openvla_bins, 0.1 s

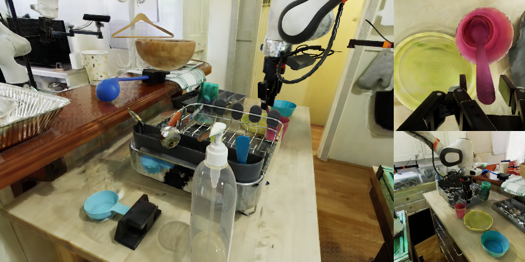R 250 -92 808, -2 89 46, -69 32 -65, 42. Camera 390, 3 -90 -44

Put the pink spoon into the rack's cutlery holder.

128 128 128 128 128 128 7
